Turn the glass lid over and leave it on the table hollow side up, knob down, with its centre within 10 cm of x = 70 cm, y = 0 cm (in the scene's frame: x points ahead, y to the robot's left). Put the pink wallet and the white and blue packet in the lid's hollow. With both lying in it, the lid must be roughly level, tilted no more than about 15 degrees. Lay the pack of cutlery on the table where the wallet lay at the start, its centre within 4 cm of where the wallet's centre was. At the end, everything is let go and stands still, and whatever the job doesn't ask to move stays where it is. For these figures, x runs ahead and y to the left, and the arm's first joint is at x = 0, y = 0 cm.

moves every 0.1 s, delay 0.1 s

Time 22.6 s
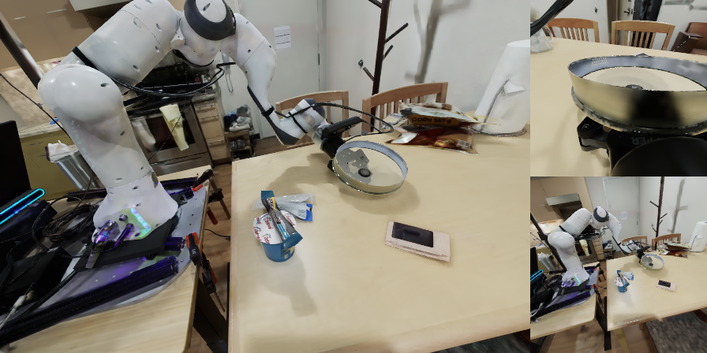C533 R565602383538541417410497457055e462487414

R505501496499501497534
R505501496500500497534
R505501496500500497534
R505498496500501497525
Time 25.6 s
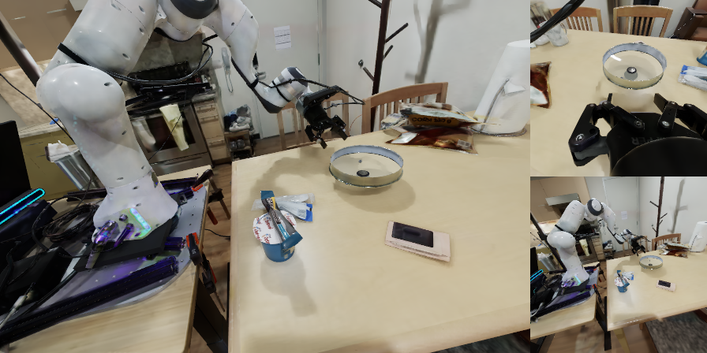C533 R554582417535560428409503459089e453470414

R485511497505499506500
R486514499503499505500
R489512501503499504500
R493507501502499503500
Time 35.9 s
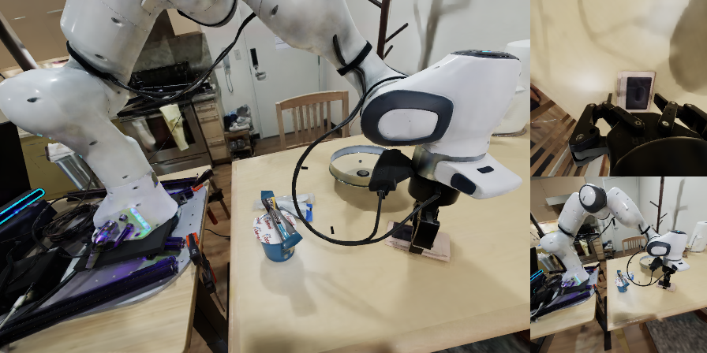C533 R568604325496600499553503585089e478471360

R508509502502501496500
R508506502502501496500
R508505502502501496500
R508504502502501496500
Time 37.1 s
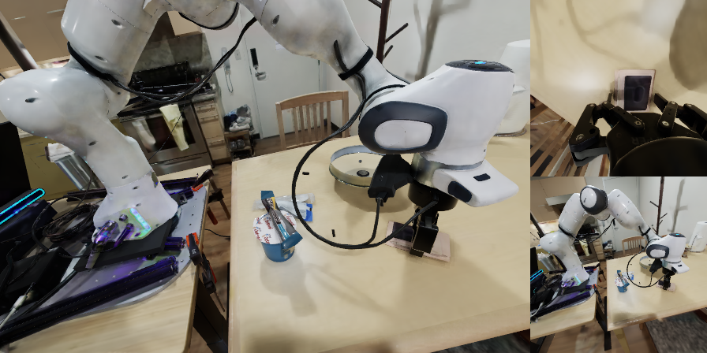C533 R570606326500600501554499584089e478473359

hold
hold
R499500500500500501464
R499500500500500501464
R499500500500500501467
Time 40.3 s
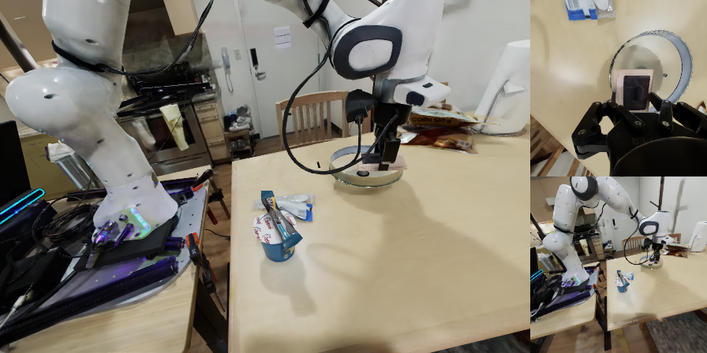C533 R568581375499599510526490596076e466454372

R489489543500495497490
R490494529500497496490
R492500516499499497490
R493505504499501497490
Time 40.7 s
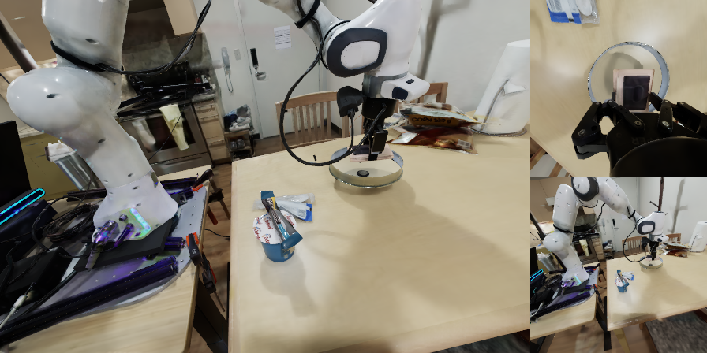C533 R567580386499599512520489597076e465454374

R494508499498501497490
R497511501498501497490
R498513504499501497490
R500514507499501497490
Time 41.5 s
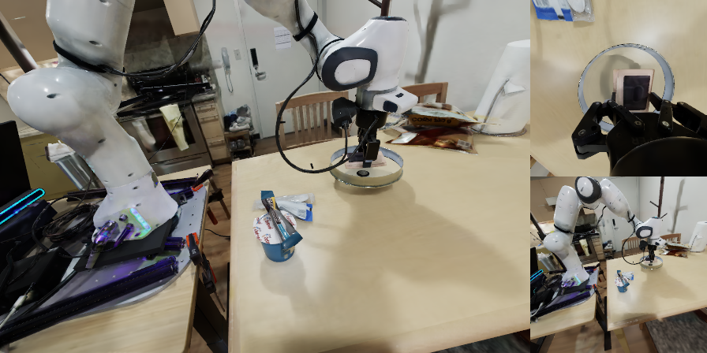C533 R565589389499599511519489598076e467457376

R506505508499502497490
R506505508499502497490
R506504507500502497490
R505504507500502497490
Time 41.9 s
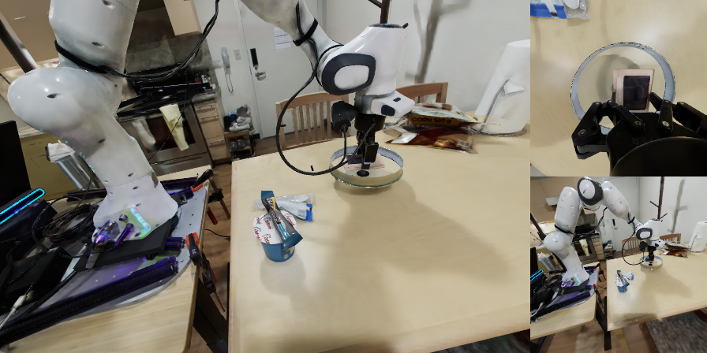C533 R565591391499599511519490598076e468458377

R505504506500502497490
R505503506500503497490
R505503505500503497490
R505501504500503497490
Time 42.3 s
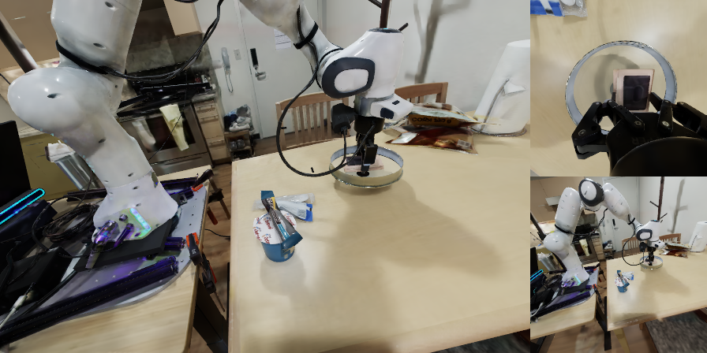C533 R565593391499599511519490598076e469460377

R505499504500502497490
R504498504500502497490
R504497504500502497490
R503498503500502498490
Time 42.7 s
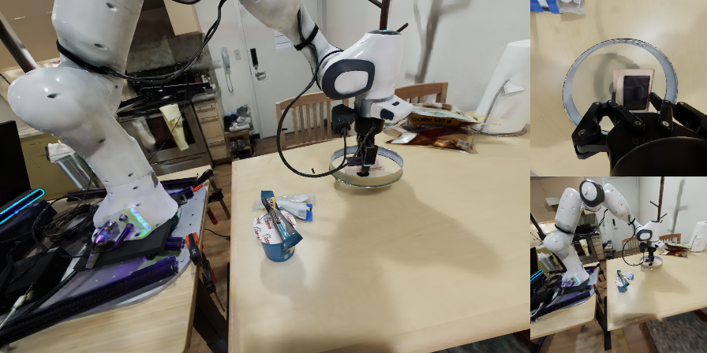C533 R566593392501599511520489598076e469460377

R500499502
hold
R498499500
R498500499
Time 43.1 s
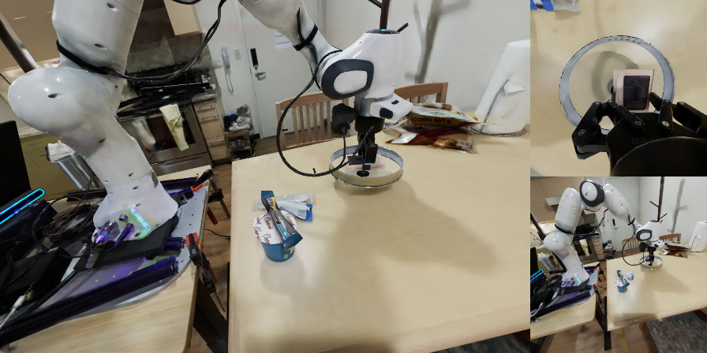C533 R567593393502599511521489597076e469460378

R497500499
R497500499
R498499499
R499498499
R499498499
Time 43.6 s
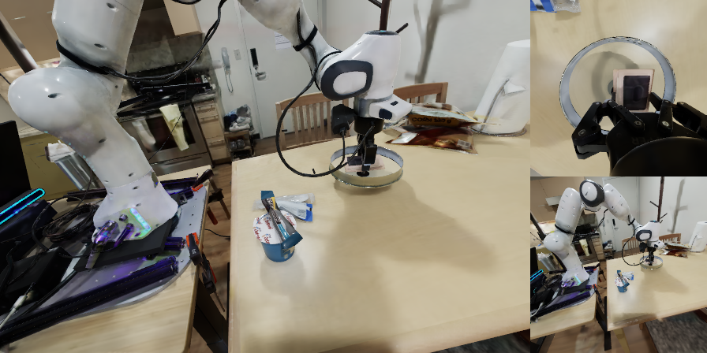C533 R566593392502599511521489597076e469460378

R499498500
R499498500500500500514
R499498499500500500513
R499498500500500500513
R499498500500500500506
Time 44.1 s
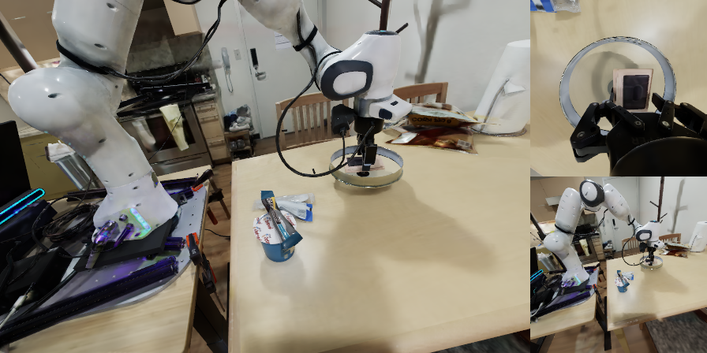C533 R566593392502599511521489597089e469460378

R499498499
hold
hold
hold
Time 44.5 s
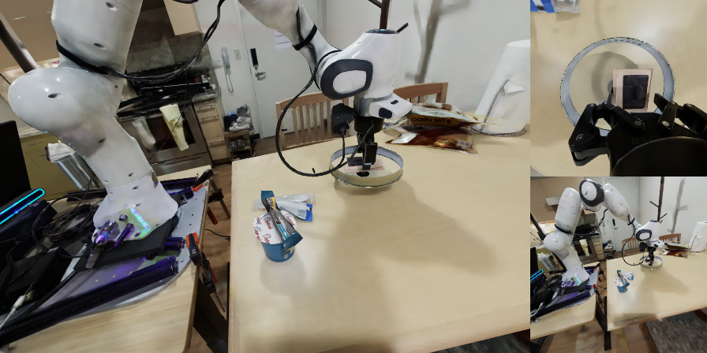C533 R566593392502599511521489597089e468459377

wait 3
R500489499
R500479497
R499462496
R496449495
R481459488499498504500
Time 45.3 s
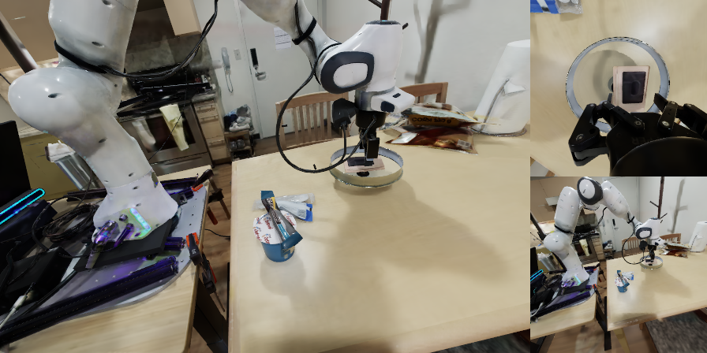C533 R568585392504599511521488597089e466456376

R467474480498497507500
R457491475497496509500
R452501472497495510492
R452504471497494510492
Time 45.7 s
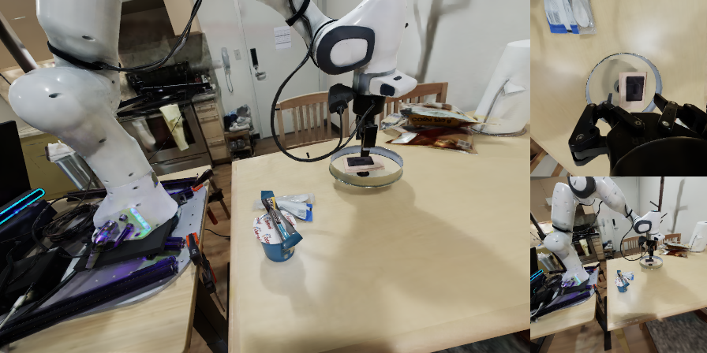C533 R559579387497599511521490597087e461449374

R454502471498494510494
R454500471498494510496
R454498470498494510500
R456497471499494509500
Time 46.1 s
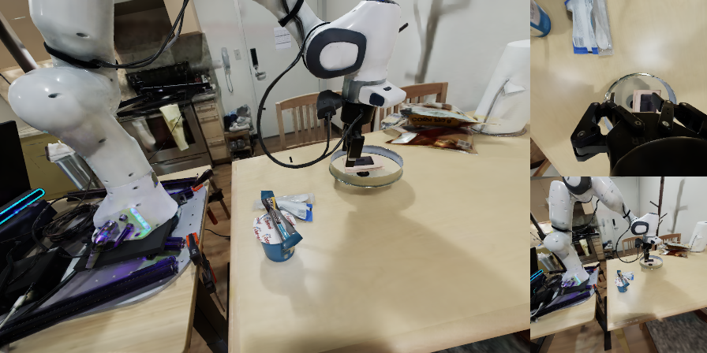C533 R546581379488599509519494598076e457446372

R456496471499493509500
R455496470499493509500
R456496471498493509500
R456496471498494509492
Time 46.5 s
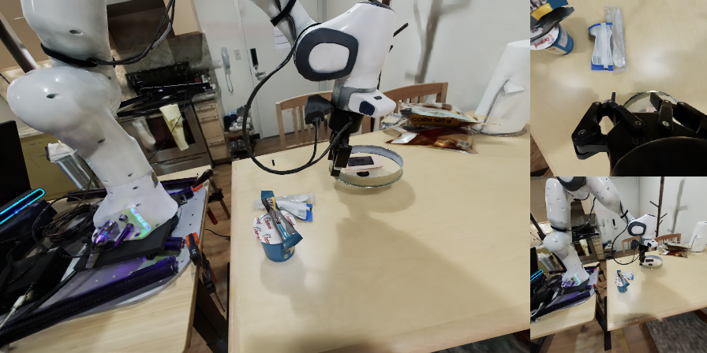C533 R533582371479598507516496599076e454442370

R457496471499494509492
R460496472499494509493
R471496478499495507500
R476495481499495506500
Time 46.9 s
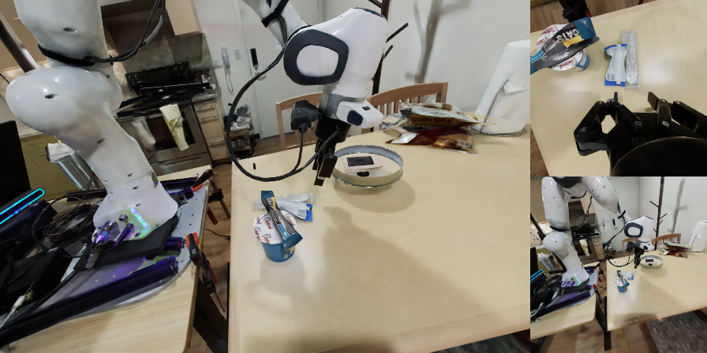C533 R521582364471595506513498599068e451440368

R480495483499495505500
R481495484499495505500
R484495484499496504500
R487495485499496504500
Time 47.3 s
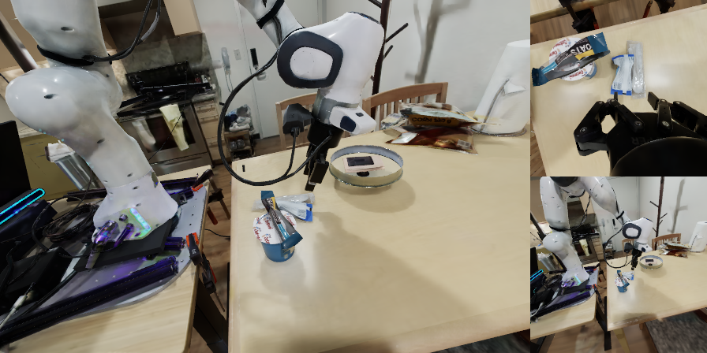C533 R515583361467594505511499599068e450439367

R489494487499496503500
R491494488499496503500
R491494488500497503500
R492494488500497503500
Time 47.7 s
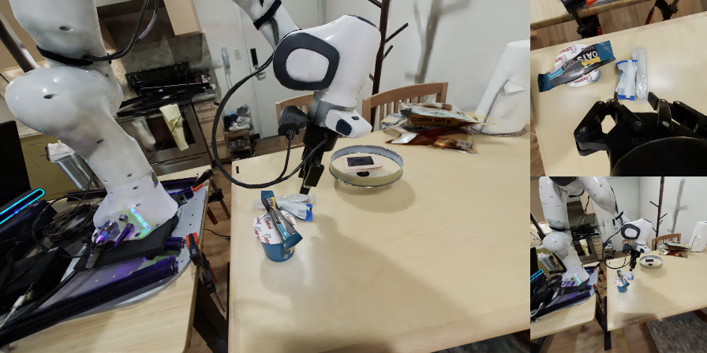C533 R512583359465593504510499600068e449438366

R493494488500497503500
R496494489499497502500
R498494491499497501500
R500494493499497501500
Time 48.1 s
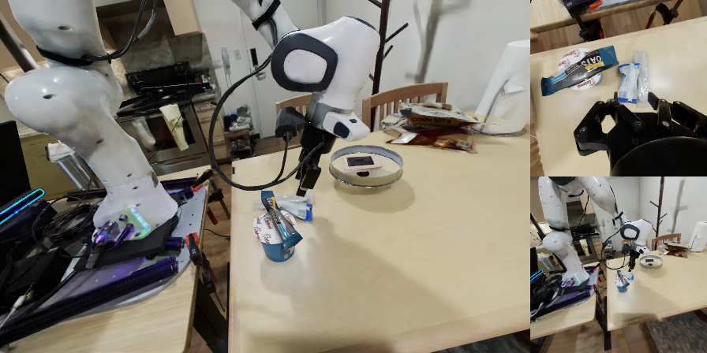C533 R510583358463593504510499600068e449438366

R500494493499497501500
R501494493
R501494493
R501495495
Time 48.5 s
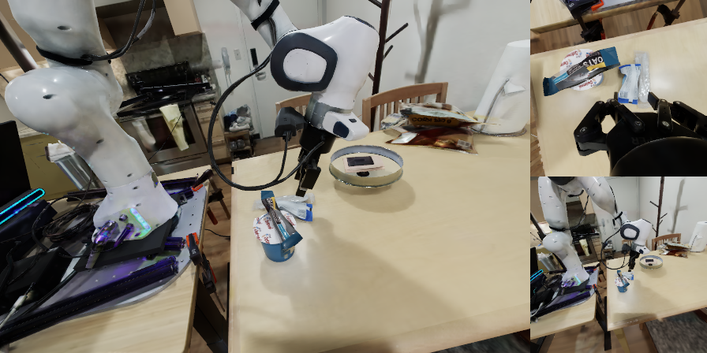C533 R510582357463593503508500600068e448438366

R502496497
R502498499
R503499500
R503501501
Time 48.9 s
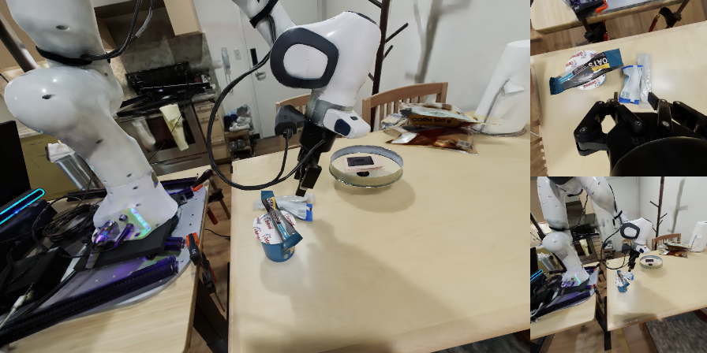C533 R510581356463593502507500600068e448437365

R502501502
R501502501
R501502501
R501502500
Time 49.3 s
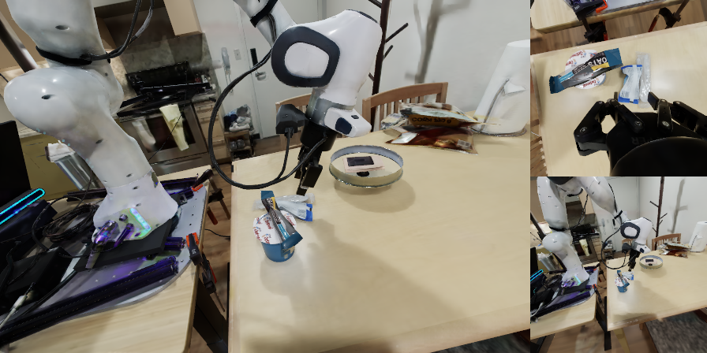C533 R510581357463593502507500600068e448437365

R501502499
R501502499
R500502499
R500502500
R501502500
R501502500
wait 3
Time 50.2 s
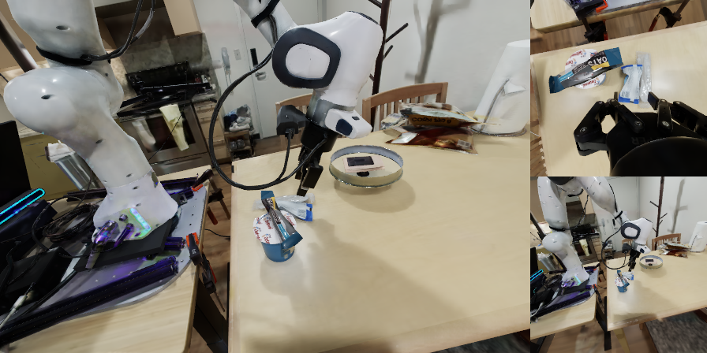C533 R510581356462593502507500600068e448438365

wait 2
R489510505500504500500
R479520508500508500500
R474525510500510500500
R477530510501509498500
R482530509500508498500
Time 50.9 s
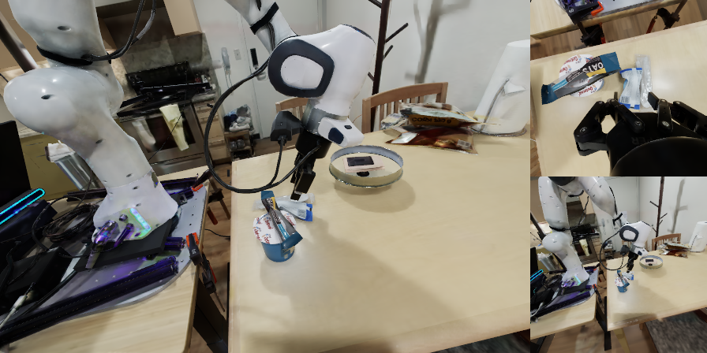C533 R505587358461592504512500599068e450439366

R488526507500507497500
R493523505500505497500
R496521503500504497500
R498518502500503497500
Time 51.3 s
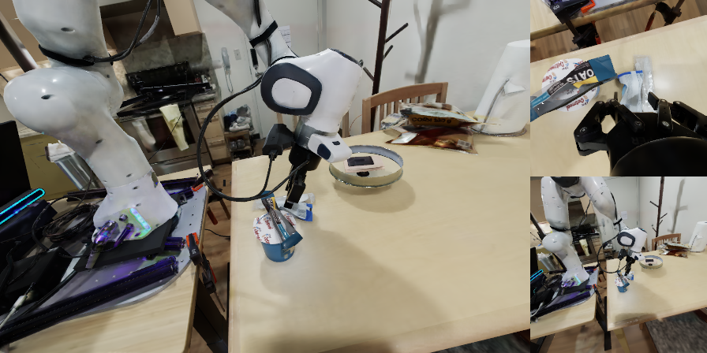C533 R502593359461592505515501599068e452440366

R498516502500503498500
R499514502501503498500
R499513501501503497500
R500512501501502497500
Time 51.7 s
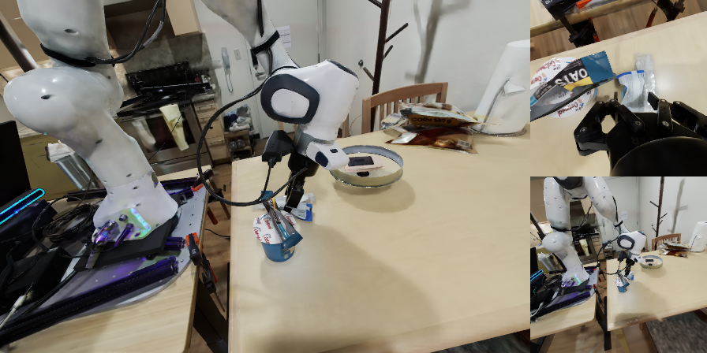C533 R501597360461592505516501599068e454442367

R500512501501502497500
R500510501501502497500
R500507501501501497500
R501505500
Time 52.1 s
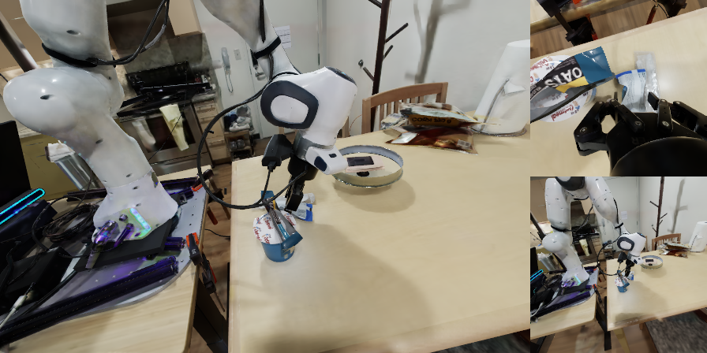C533 R501600360461592505517501599068e456443367

R501503500
R501503500501501497500
R501502500
R500502500
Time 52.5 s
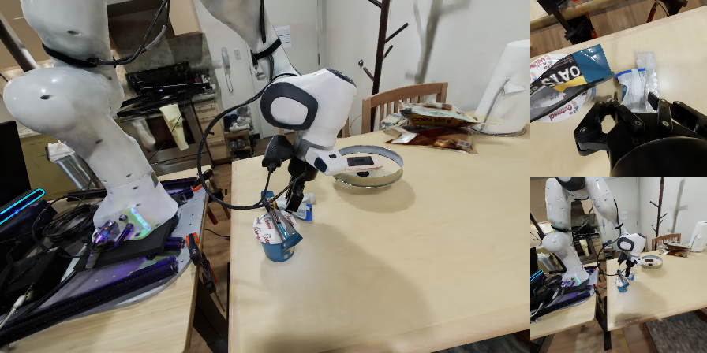C533 R501600360462592506517501599068e456444367

R498501500
hold
hold
hold
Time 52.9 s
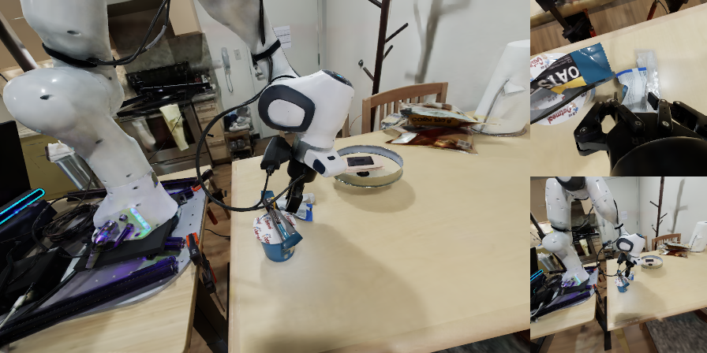C533 R501601360463593506517500598068e456444367

R500498501
R500498501
R500498500
R500498500500500500460
R500498500500500500460
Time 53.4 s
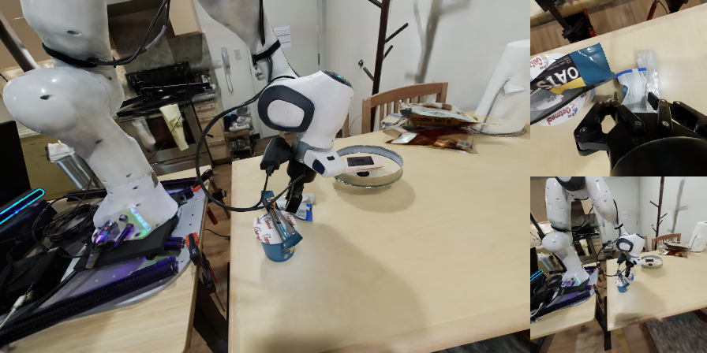C533 R501601360463593506517500598066e456444367

R500498500500500500460
R500498500500500500464
R500498500500500500475
R499499500500500501479
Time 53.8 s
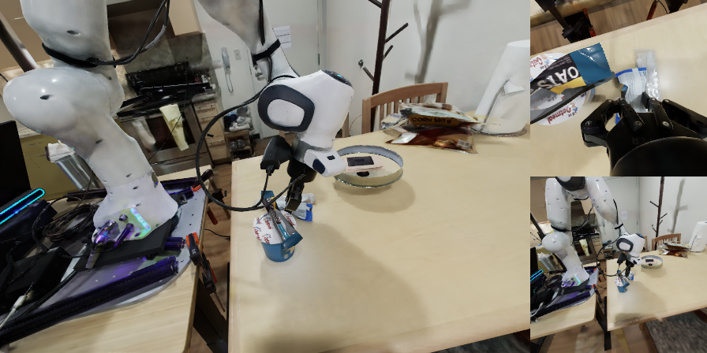C533 R501601360463593506517500598041e456443367

R499499500500500501479
R499499500500500501479
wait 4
R506486501
R513474503
R525459505
